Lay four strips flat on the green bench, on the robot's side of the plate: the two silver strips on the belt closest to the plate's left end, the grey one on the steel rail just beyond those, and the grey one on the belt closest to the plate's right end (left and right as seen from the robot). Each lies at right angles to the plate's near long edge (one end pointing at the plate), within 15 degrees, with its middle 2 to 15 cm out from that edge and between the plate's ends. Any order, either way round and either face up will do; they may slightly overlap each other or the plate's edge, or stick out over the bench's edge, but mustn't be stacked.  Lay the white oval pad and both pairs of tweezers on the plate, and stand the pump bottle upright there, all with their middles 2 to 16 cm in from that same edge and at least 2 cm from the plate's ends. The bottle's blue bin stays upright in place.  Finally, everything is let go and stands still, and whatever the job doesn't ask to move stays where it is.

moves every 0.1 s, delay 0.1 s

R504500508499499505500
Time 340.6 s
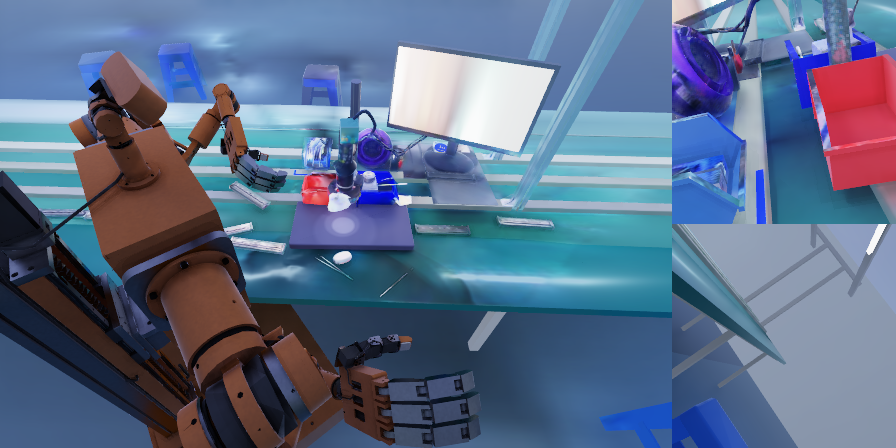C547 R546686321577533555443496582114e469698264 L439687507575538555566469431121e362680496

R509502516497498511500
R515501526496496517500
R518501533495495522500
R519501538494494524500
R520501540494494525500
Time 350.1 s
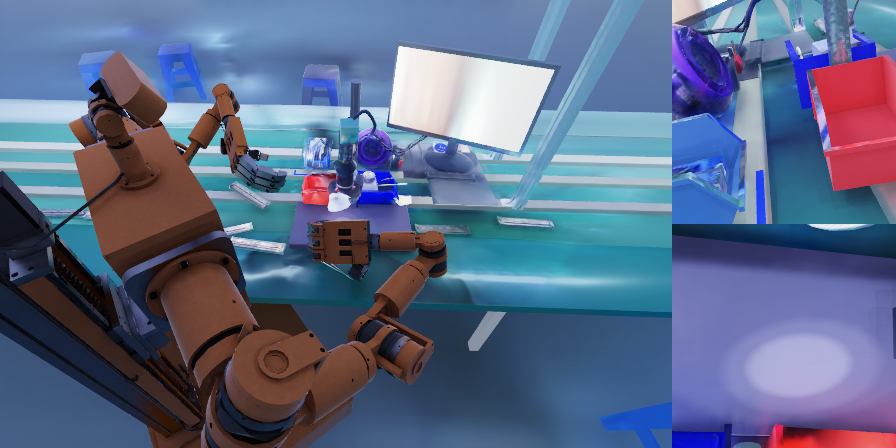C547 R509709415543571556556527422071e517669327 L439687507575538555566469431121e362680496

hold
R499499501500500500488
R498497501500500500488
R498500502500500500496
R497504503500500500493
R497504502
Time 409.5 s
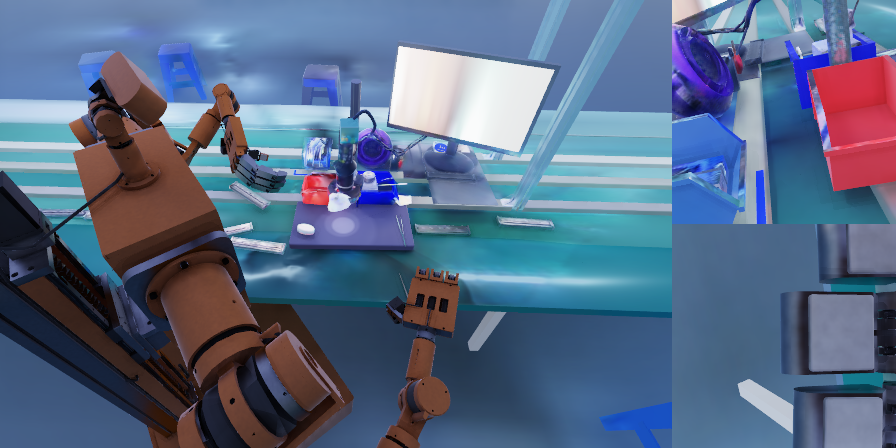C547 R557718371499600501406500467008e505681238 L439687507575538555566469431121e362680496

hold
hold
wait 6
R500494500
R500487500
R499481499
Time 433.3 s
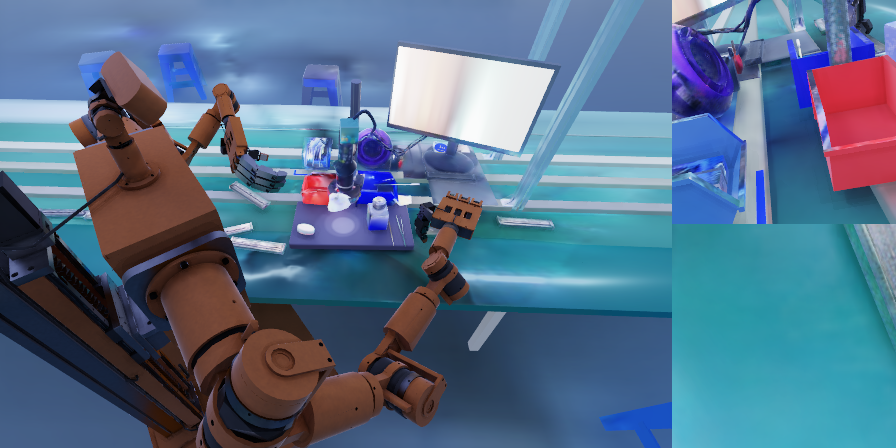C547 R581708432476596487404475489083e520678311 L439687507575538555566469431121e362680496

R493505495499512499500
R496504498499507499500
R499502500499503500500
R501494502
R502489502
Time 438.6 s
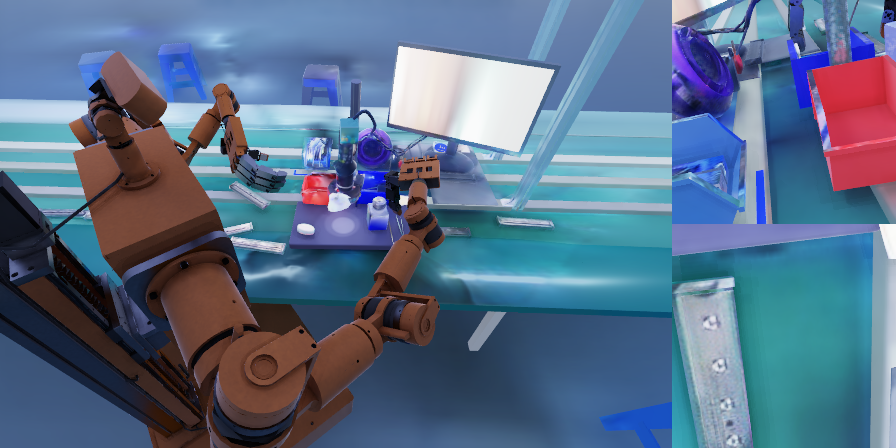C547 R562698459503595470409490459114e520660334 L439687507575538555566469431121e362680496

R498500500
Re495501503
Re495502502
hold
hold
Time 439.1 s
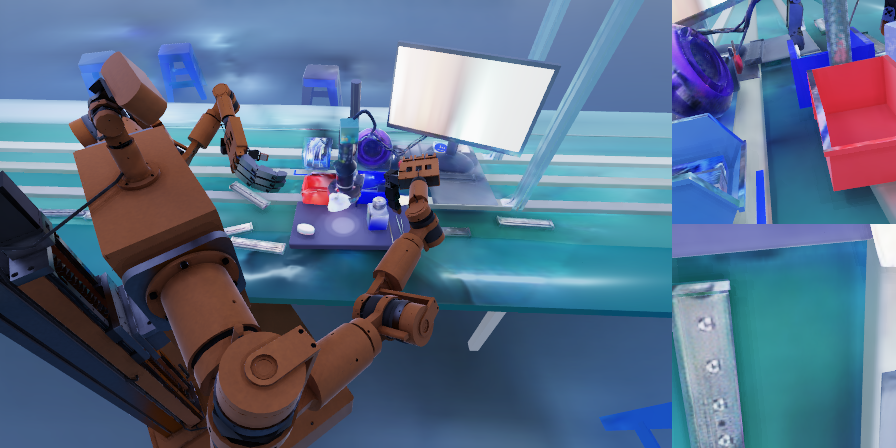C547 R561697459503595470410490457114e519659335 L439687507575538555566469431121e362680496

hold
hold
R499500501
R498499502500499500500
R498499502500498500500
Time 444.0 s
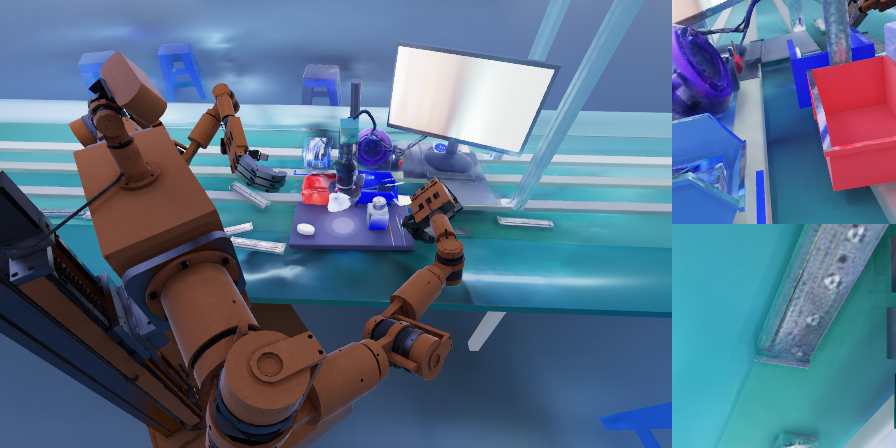C547 R586710439556577469430524432067e524665325 L439687507575538555566469431121e362680496

hold
R500499501500500500493
R499499502500500500493
R499501504500500500496
R500503505500500500494
R499503505
R500503504
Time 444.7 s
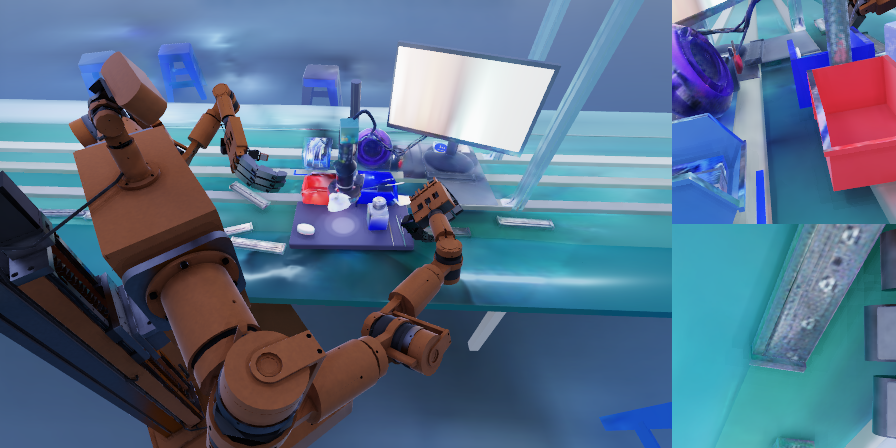C547 R586712440556577469430523432053e524664327 L439687507575538555566469431121e362680496

R500501502500500500493
R500500501500500500492
R500501500500500500494
R500500500500500500492
hold
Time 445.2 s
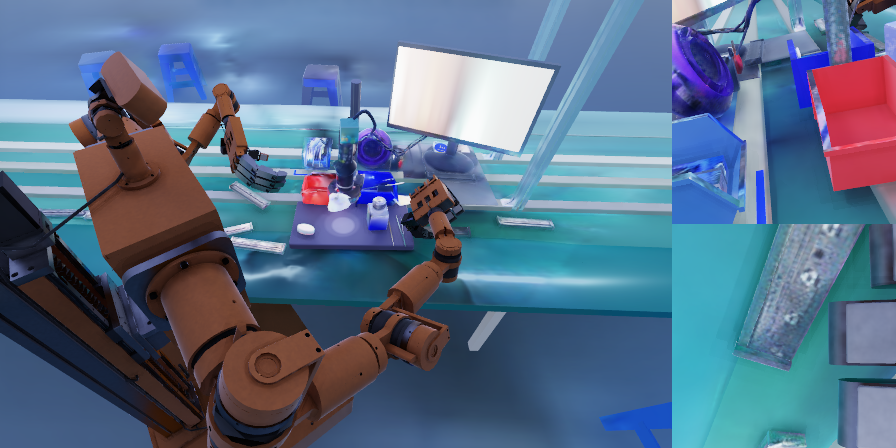C547 R586711442556578470430524433038e523663329 L439687507575538555566469431121e362680496

hold
hold
hold
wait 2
R500500500500500500493
R500500500500500500493
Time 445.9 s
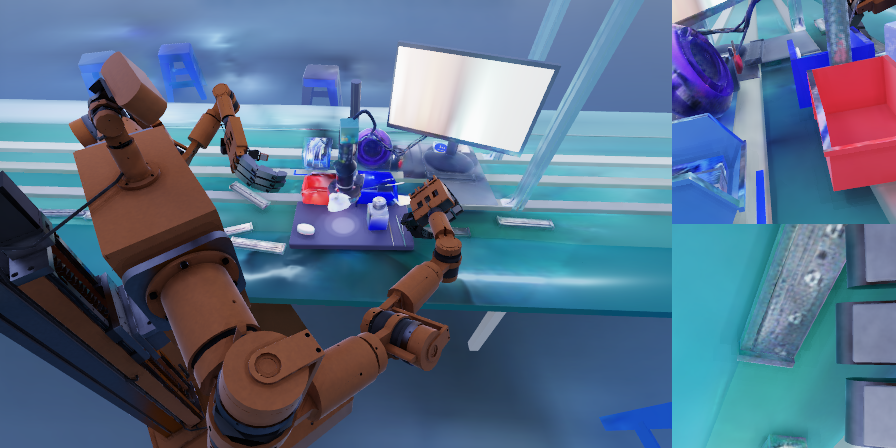C547 R586711442556577470430524433032e523663328 L439687507575538555566469431121e362680496

hold
hold
hold
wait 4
R500497500
R500493500
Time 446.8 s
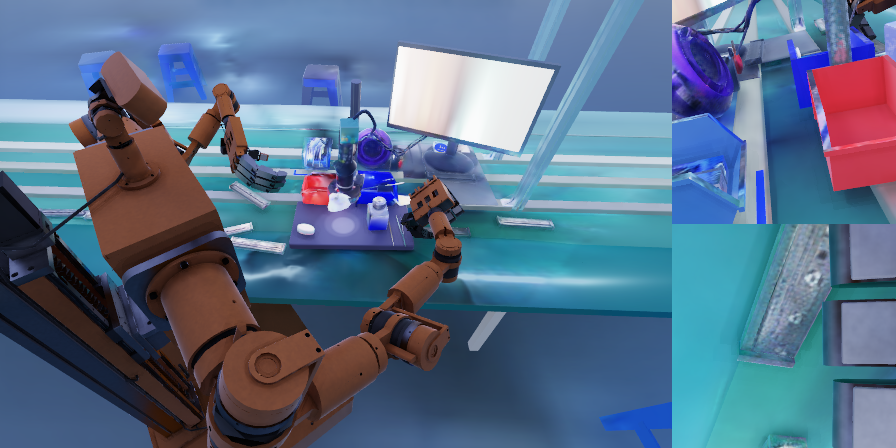C547 R586711442555578470430524433029e524663328 L439687507575538555566469431121e362680496

R501488499
R500483500
R501484500e499499501
R501487500e497499502
R500494499
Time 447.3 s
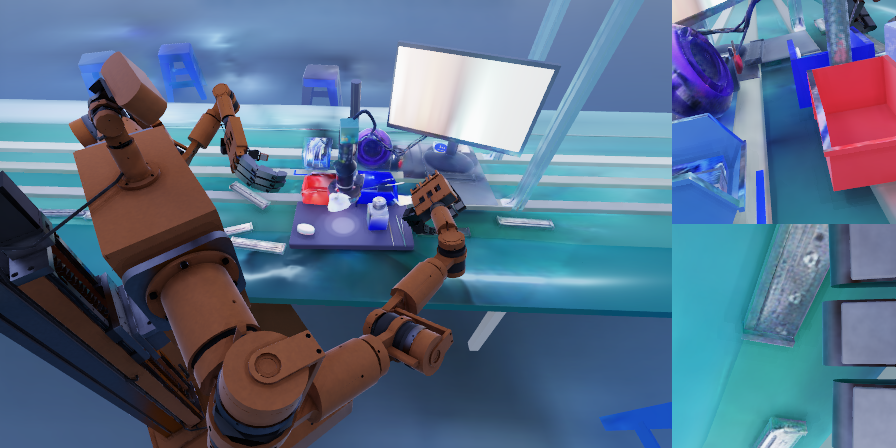C547 R587705441555578469430523433029e525662327 L439687507575538555566469431121e362680496

R499499500
hold
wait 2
R500500500498499498513
R500500500497497496513
R499499501496496494516
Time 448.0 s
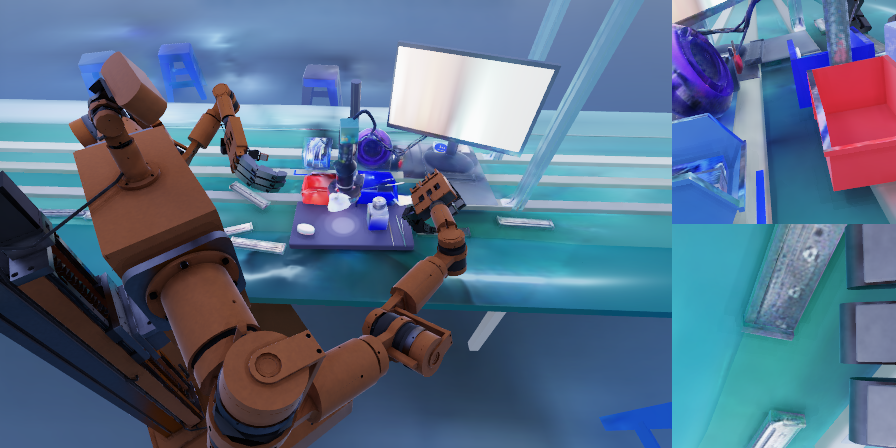C547 R586704441558575469432524431042e524662328 L439687507575538555566469431121e362680496

R499499501496497494513
R499501501496497495516
R499501501496497496512
R498503500497498497500
R499506500498499497500
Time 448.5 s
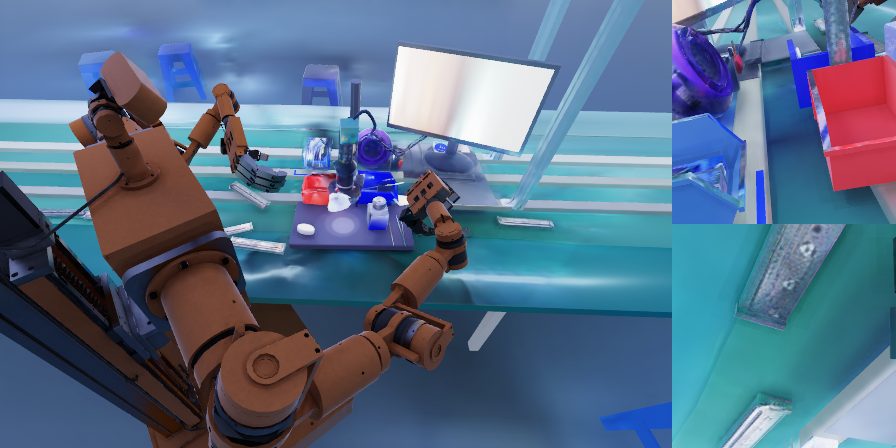C547 R586704442565568467437525426067e525661329 L439687507575538555566469431121e362680496

R500508500e493501505
R500509500
R499506500
R499502501
hold
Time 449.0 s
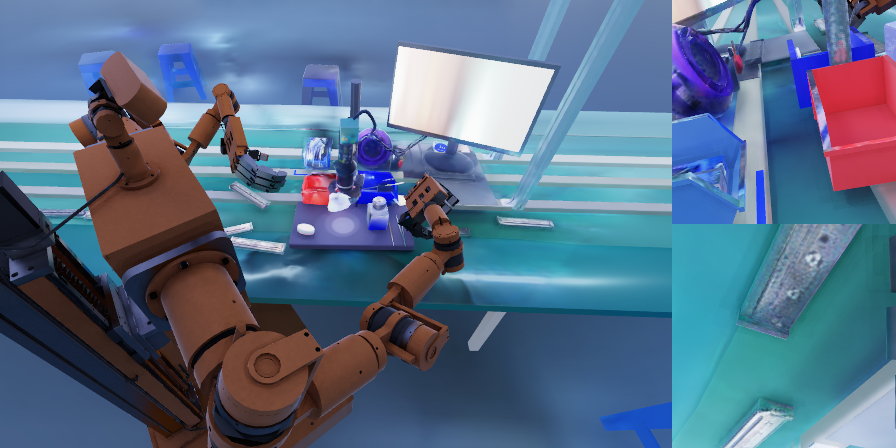C547 R586707442567566467438525425066e523661330 L439687507575538555566469431121e362680496

hold
hold
R500501500
hold
R500502500
R500503500
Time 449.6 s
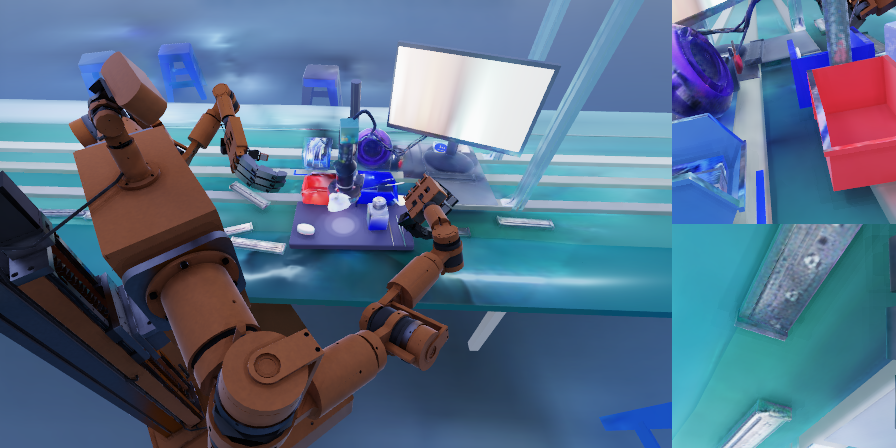C547 R586708442568566467439525425066e523661330 L439687507575538555566469431121e362680496

R500503500
R500502500
R500502500
R500503500
R500503500
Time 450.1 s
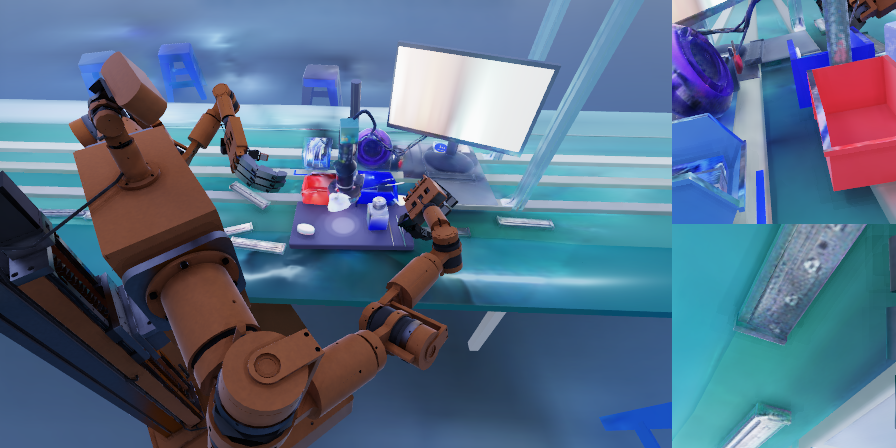C547 R586709442568566467439525425066e523661330 L439687507575538555566469431121e362680496

R500502500
R500502500
R500503500
R500500500
R500500500
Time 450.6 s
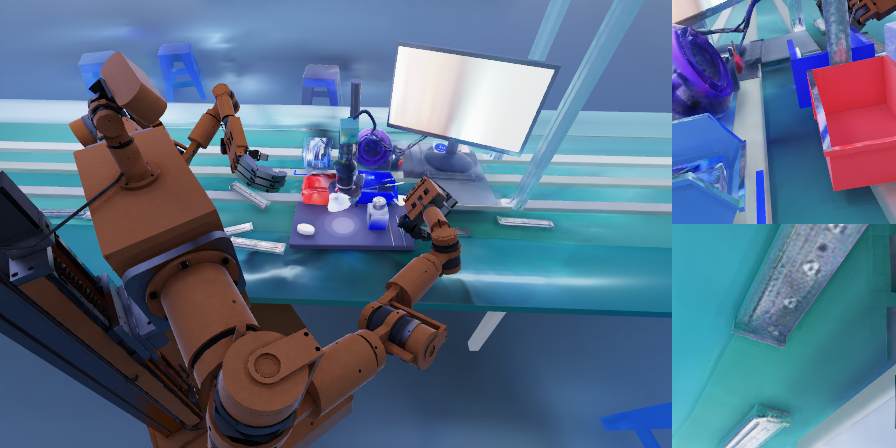C547 R586710442568565467439525425066e522661331 L439687507575538555566469431121e362680496

hold
hold
R500501501500500500493
R501501502500500500492
R501502502500500500496
R500502502500500500495
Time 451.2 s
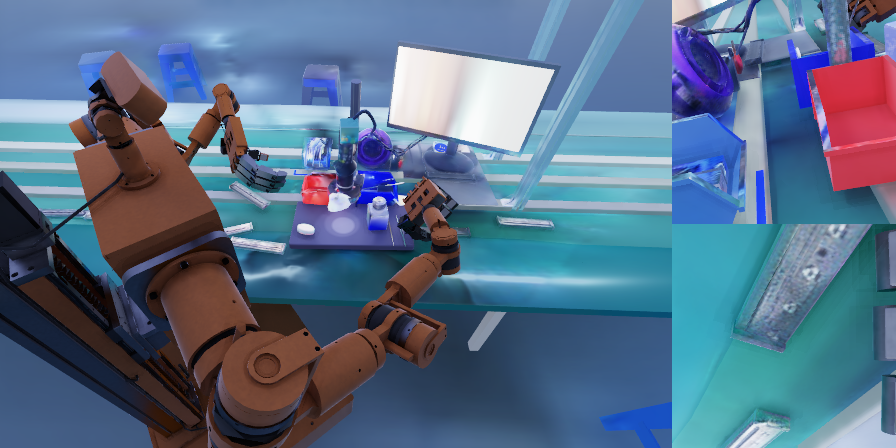C547 R586711442568565467439525425055e522661331 L439687507575538555566469431121e362680496

R500502502
R500502502
R499502502
R500502502
hold
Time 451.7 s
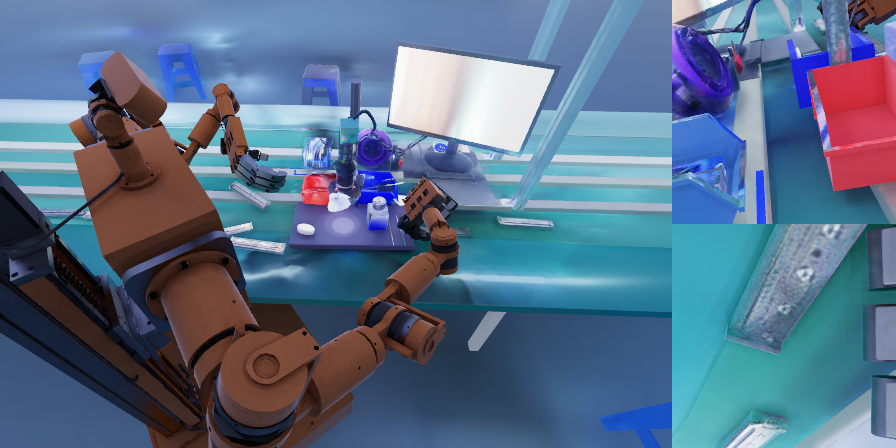C547 R586711443568565467439525425052e522660332 L439687507575538555566469431121e362680496

R500501501
R500501502
R499502502
R499502501500500501495
R500502500500500501495
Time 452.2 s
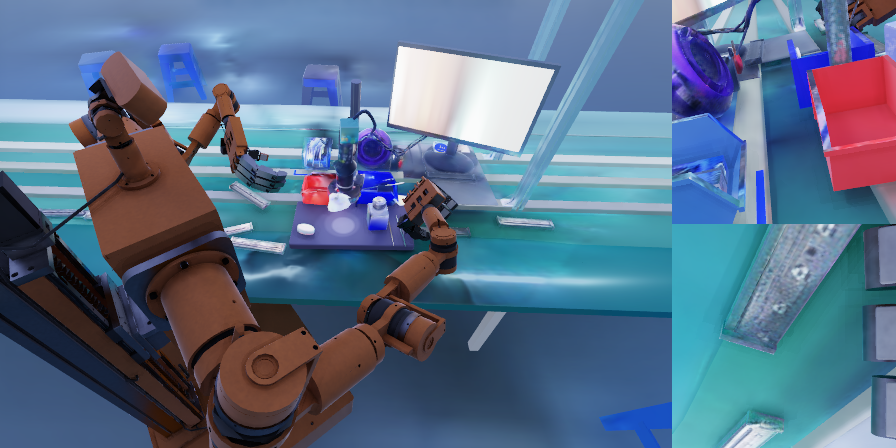C547 R586712444568566467439525425046e522659334 L439687507575538555566469431121e362680496

R500502500500500500495
R500502500500500500493
R500502500500500500490
R500502500500500500487
R500501500
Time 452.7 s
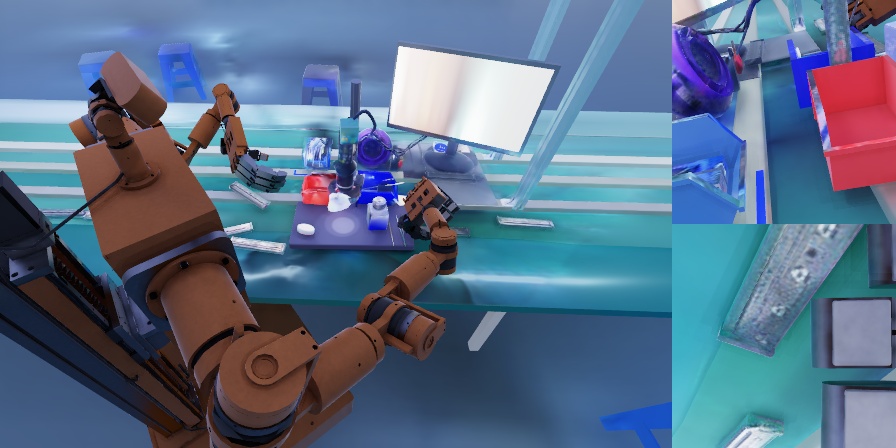C547 R586712444567566467439525425027e521658334 L439687507575538555566469431121e362680496

hold
hold
hold
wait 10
R500499500
R500498500
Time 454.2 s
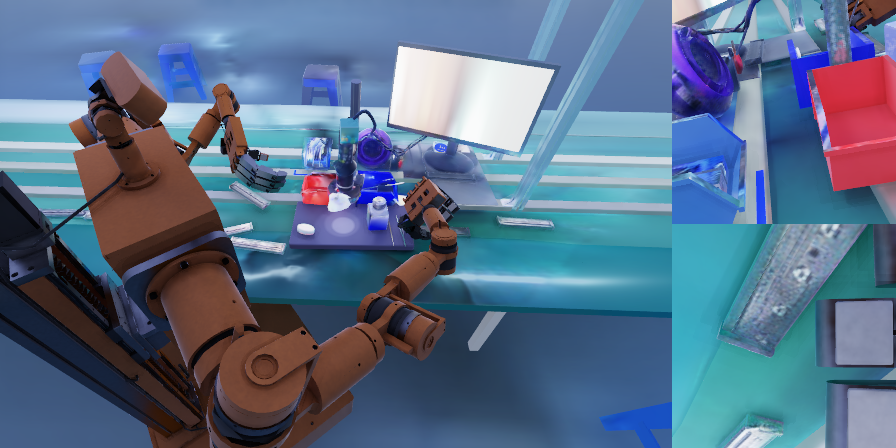C547 R586712444567566467439525425027e521658334 L439687507575538555566469431121e362680496

hold
R500499500
hold
hold
hold
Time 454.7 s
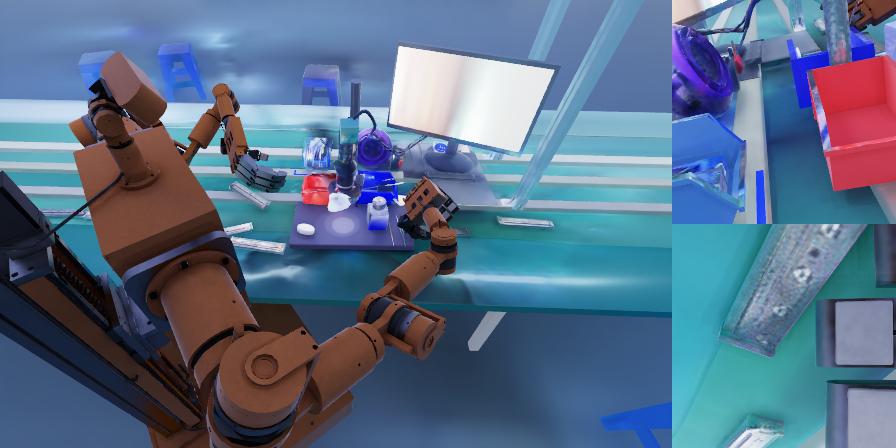C547 R586712444567567467438525425027e522658334 L439687507575538555566469431121e362680496

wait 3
R500497500
R500495500
R500492499
R501489499
R501488499
R501488499
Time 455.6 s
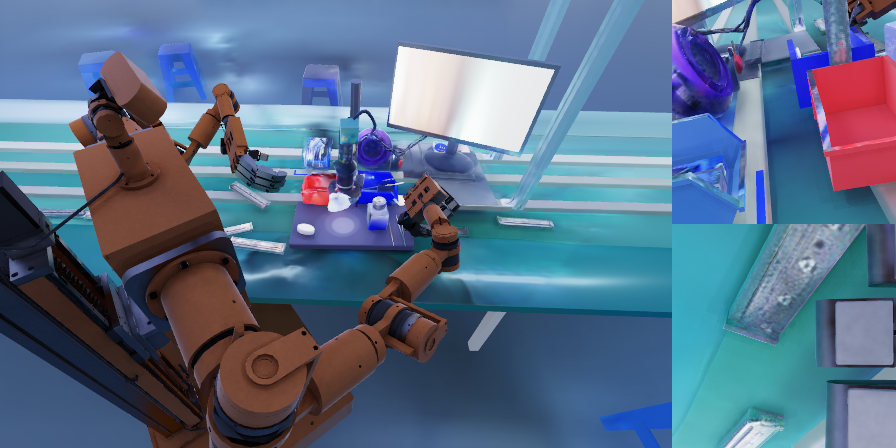C547 R585708444566567467438524425027e522659333 L439687507575538555566469431121e362680496

R501489499
R501492499
R501496499
hold
hold
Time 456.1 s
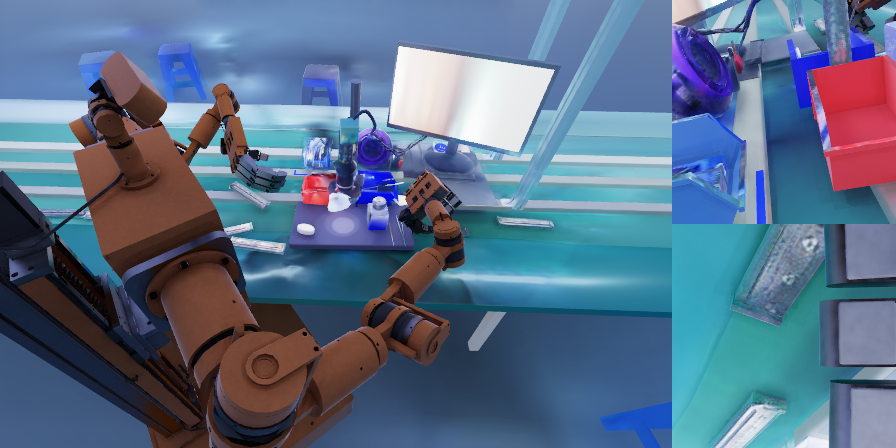C547 R586705443567567467438524425027e523659331 L439687507575538555566469431121e362680496

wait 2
R502500500502499499509
R503500500504498498509
R503501500505497498512
R503501500505497497512
R502502500505497498513
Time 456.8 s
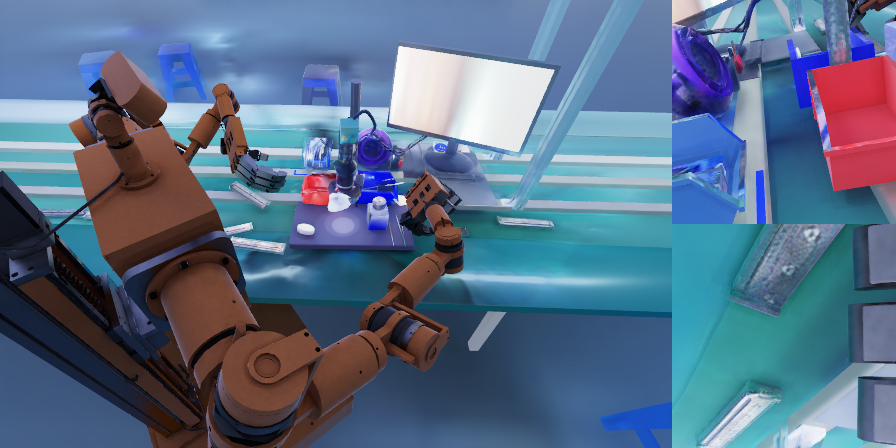C547 R587705443570565472442530424045e523661330 L439687507575538555566469431121e362680496

R503503499504497498511
R502505500503498498500
R502507500503499499500
R501509500
R500509500
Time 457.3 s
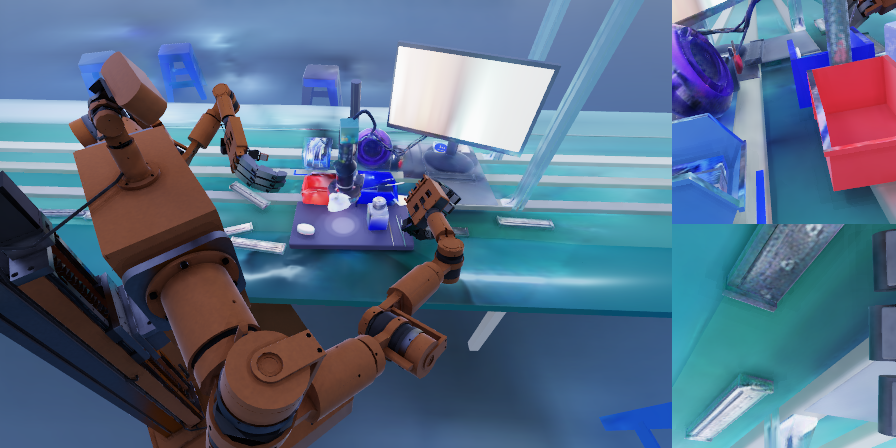C547 R588708443573565479446536424055e522663329 L439687507575538555566469431121e362680496

R500506500
hold
hold
hold
R500500500
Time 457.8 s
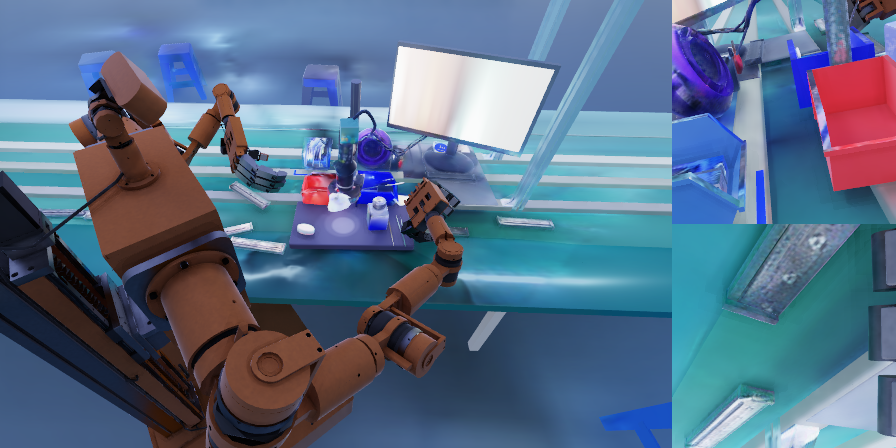C547 R588710443573565479446536424055e522663329 L439687507575538555566469431121e362680496

R500501500
R500502500
R500502500
R500503500
R500502500
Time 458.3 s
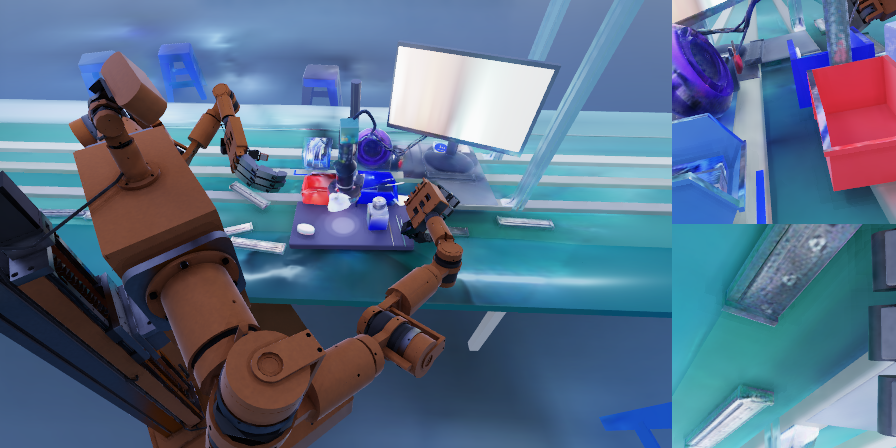C547 R588710443573565479446537424055e522663329 L439687507575538555566469431121e362680496

R500502500
R500503500
R500503500
R500500500
R500500500
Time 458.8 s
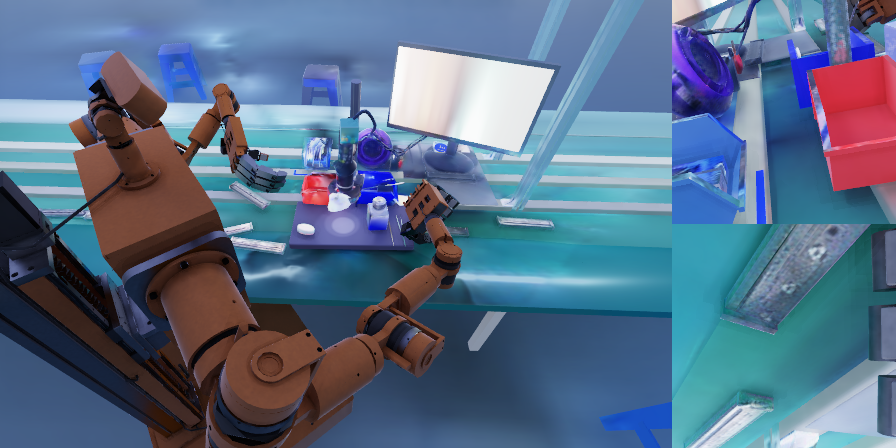C547 R588712443573565479446537424055e521663330 L439687507575538555566469431121e362680496

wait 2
R500500501
R500500502499501500500
R500500502498502499500
R500500503498503499500
R500501503497503500500
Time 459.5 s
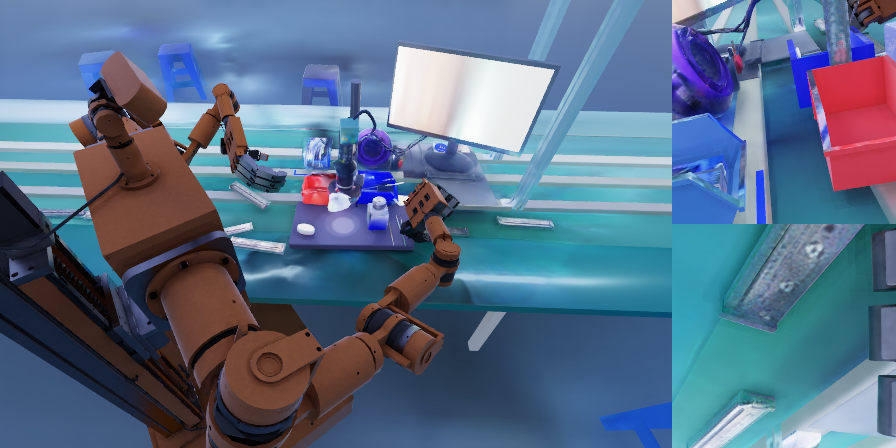C547 R588712443572565477444536425055e521662331 L439687507575538555566469431121e362680496

R500501502498502500500
R500500502498502500496
R500501502497503500500
hold
R500500501499501499500
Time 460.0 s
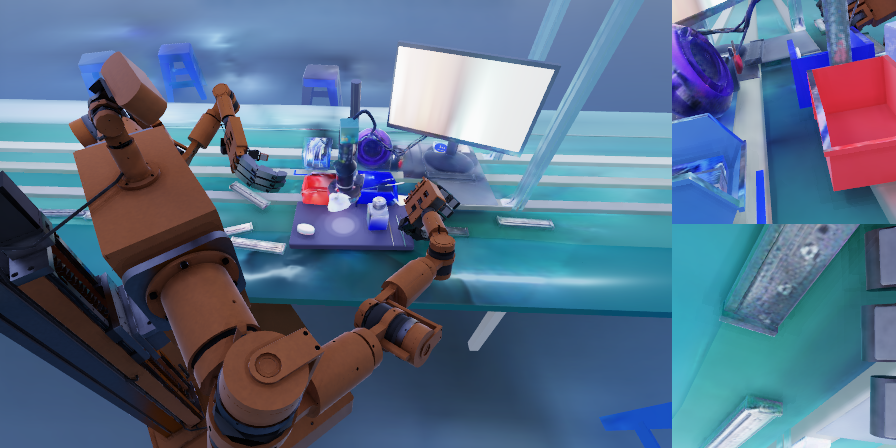C547 R588712445571564471441532426051e520661332 L439687507575538555566469431121e362680496

R500500500498502500500
R500500500498502500487
R500500501500501500487
hold
hold
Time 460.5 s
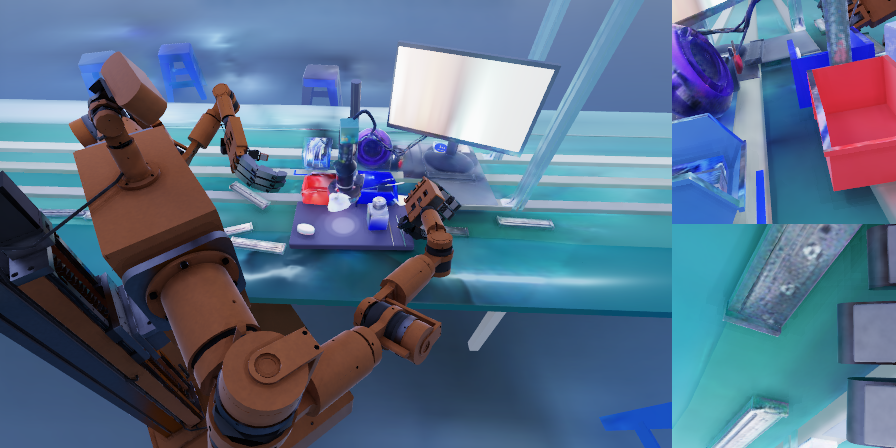C547 R588712445571563468439531427037e520661333 L439687507575538555566469431121e362680496

hold
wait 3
R500500500500500500492
R500500500500500500492
hold
hold
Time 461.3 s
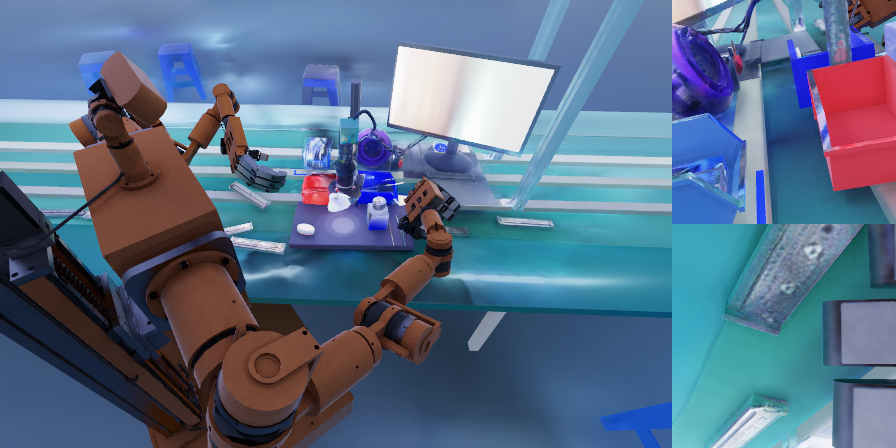C547 R588712445571563468439531427028e520661333 L439687507575538555566469431121e362680496

hold
hold
hold
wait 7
R500498500500500500508
R500496500500500500508
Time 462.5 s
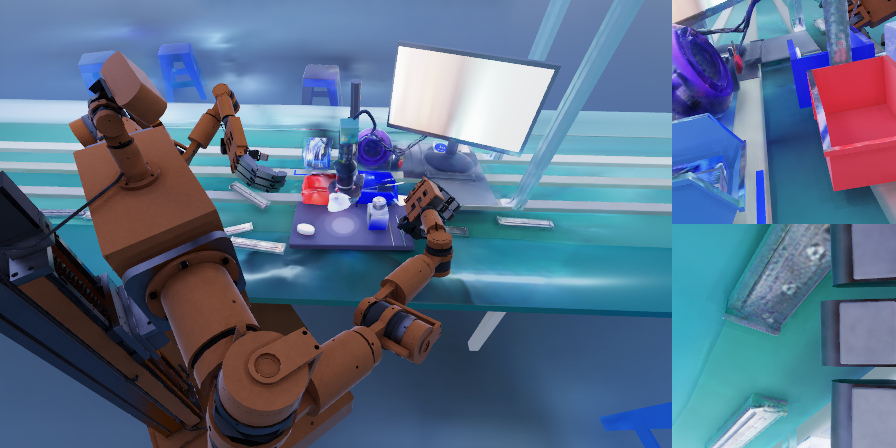C547 R588712445571563468439531427031e520661333 L439687507575538555566469431121e362680496

R500495500500500500513
R501495500500500499513
R500495500498501500512
R499495501497502500508
R500497501
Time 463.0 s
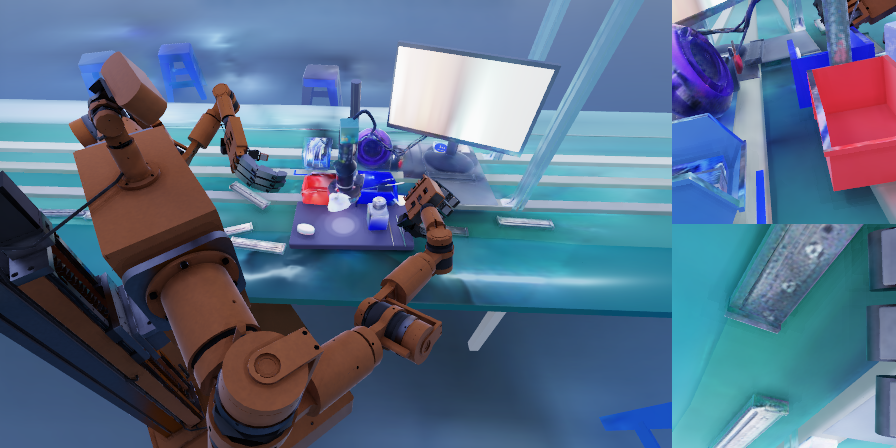C547 R588710445569563465437529428056e520661333 L439687507575538555566469431121e362680496

R501501501
R501503500
hold
hold
hold
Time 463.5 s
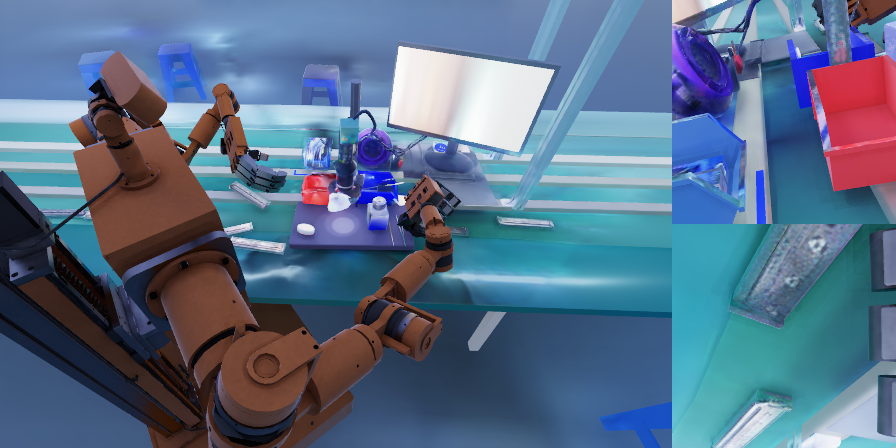C547 R588710445570562465438529427055e520660334 L439687507575538555566469431121e362680496

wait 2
R500501500
R499501500
R499502500
R501502500
R500503500
R500503500
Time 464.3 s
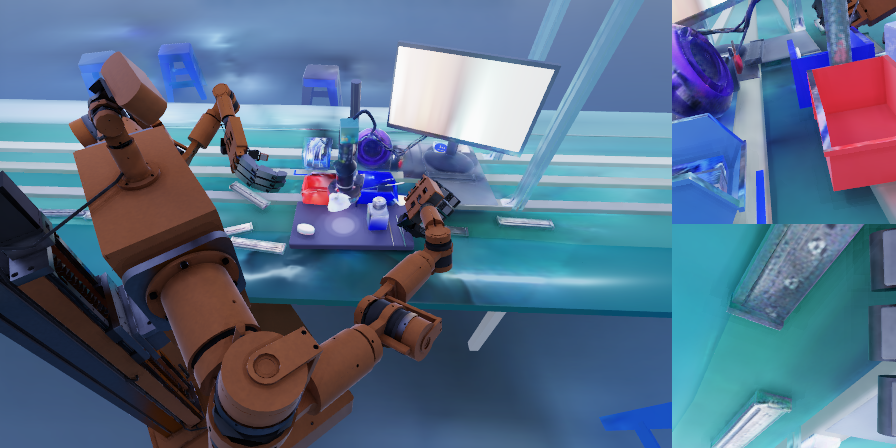C547 R588711445570562465438529427055e520660334 L439687507575538555566469431121e362680496

R499503500
R499504500
R500503500
R500500500
R500500500
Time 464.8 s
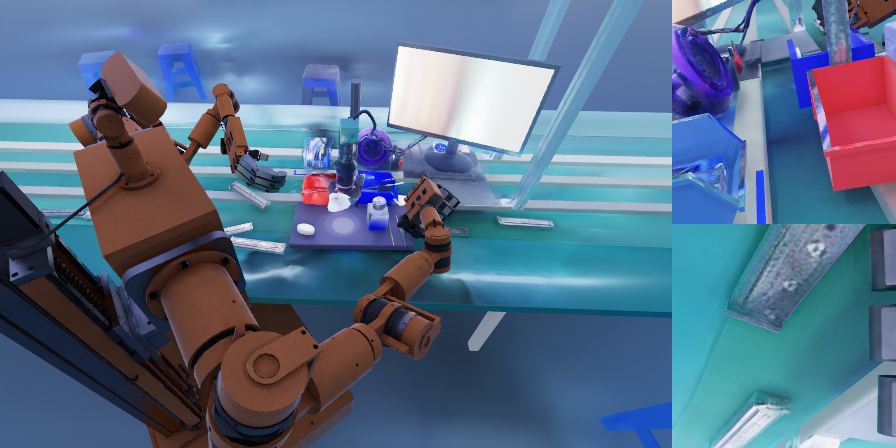C547 R588711445571561465438530427055e520660334 L439687507575538555566469431121e362680496

hold
hold
hold
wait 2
R499500499
R499500499500500500494
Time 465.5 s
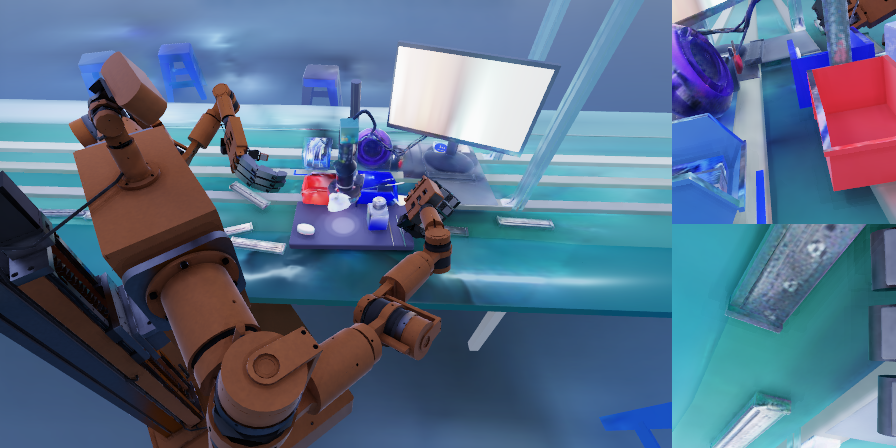C547 R588711445570562465438530428055e520660334 L439687507575538555566469431121e362680496

R500502499500500500494
hold
R500500500500501500500
R500501501
R500501500499501500500
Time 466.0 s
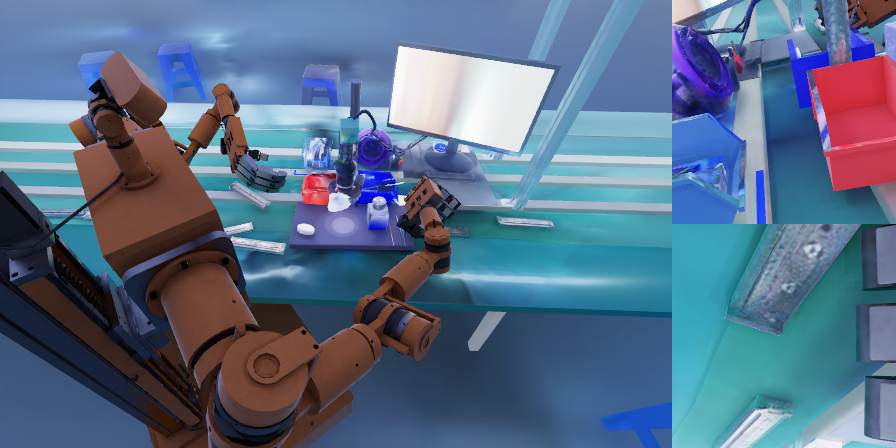C547 R588712445570562464437530428048e520660334 L439687507575538555566469431121e362680496

hold
hold
hold
hold
R501500500499501500496
hold
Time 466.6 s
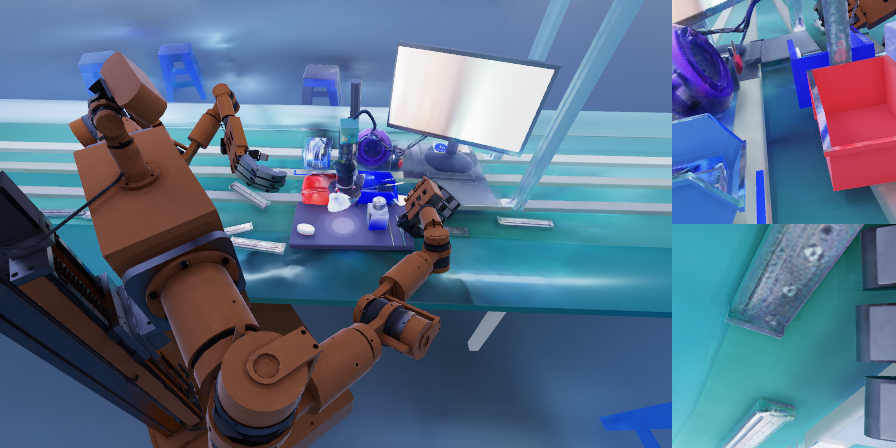C547 R588712445569562463436529428046e519660334 L439687507575538555566469431121e362680496

R501499500499502500500
R500500500498502500500
hold
hold
hold
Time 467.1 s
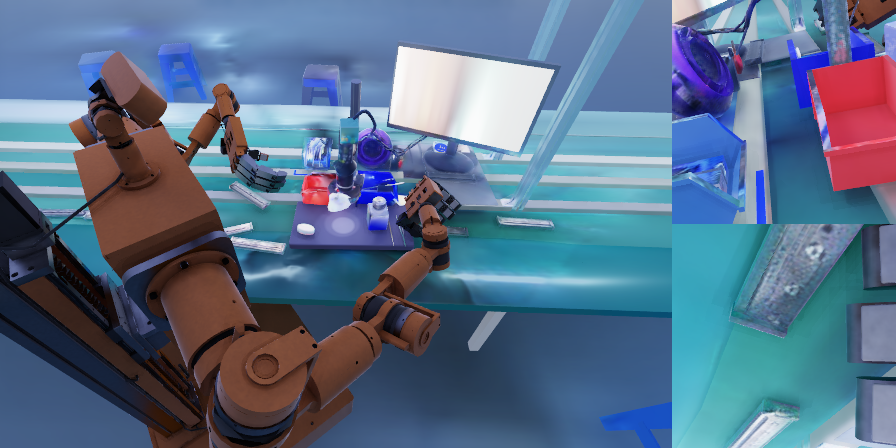C547 R588712445569561461435528429044e519659335 L439687507575538555566469431121e362680496

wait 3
R500500500502499500500
R499501500503497500500
R499502500502498501496
hold
hold
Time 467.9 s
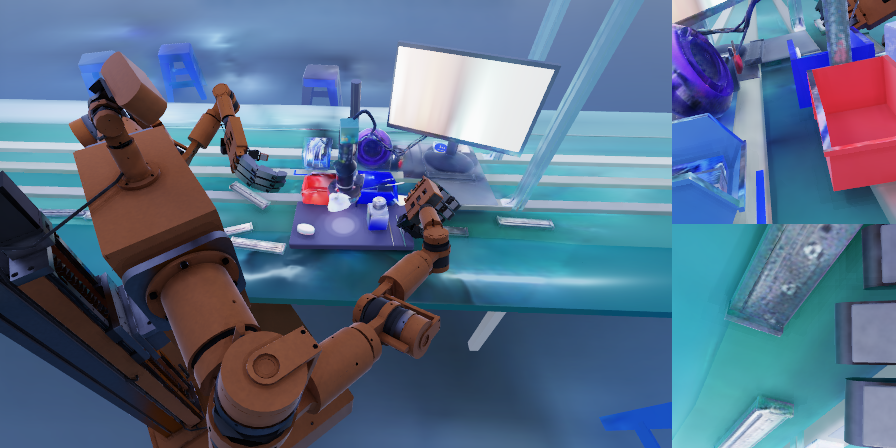C547 R588712445570562464437529428039e519660335 L439687507575538555566469431121e362680496

hold
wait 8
R500499500
R500497500
R500495499
R500494499
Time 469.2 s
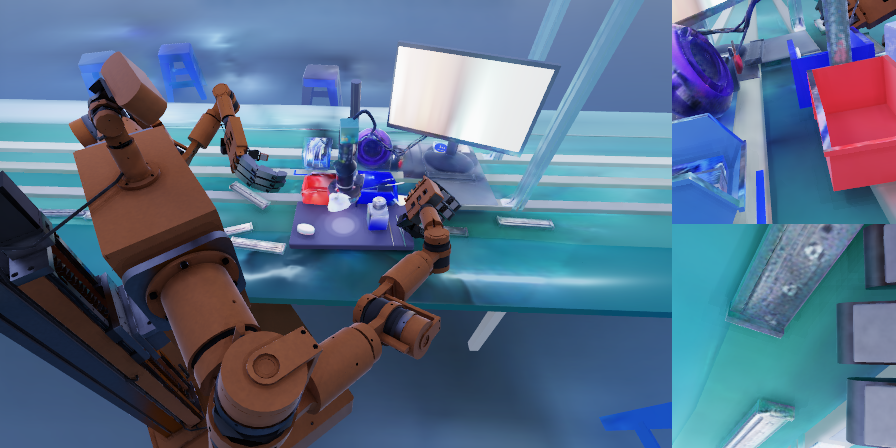C547 R588712445569563464436529429039e520660334 L439687507575538555566469431121e362680496

R500493499
R501493498
R501496499
hold
hold
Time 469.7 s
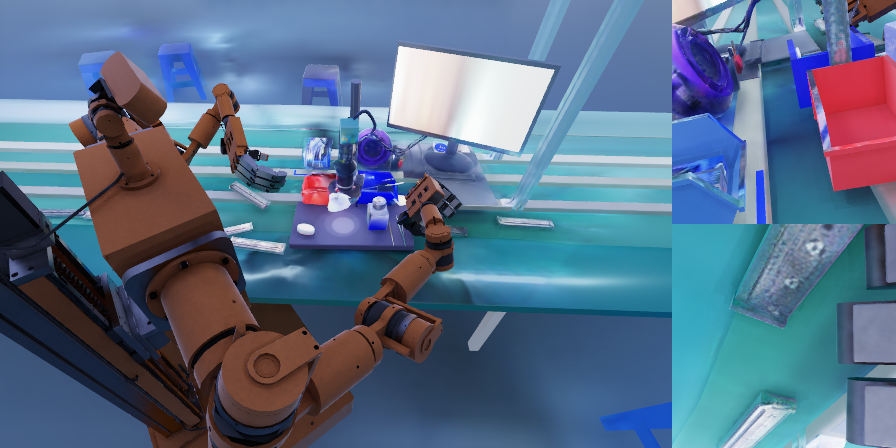C547 R587709445568563464436528429039e520660333 L439687507575538555566469431121e362680496

hold
R500498500497500500496
R500498501494500500500
R501496502492499499500
R500496502492499500500
